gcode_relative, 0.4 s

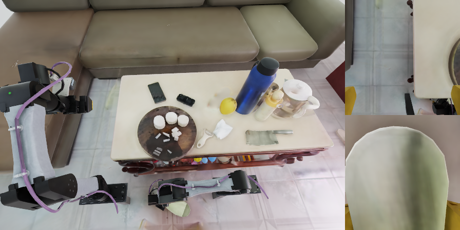R -1 56 24, 8 9 -99, 86 -50 3, 72. L 280 357 764, 48 -1 -88, 0 -100 1, 93. Camera -107 -3 1290, 53 -3 -85, -6 -100 0

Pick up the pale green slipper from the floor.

T1 G91 G1 X-1.0 Y-0.4 Z-1.0 A0.1 B0.4 C0.2 S30.5
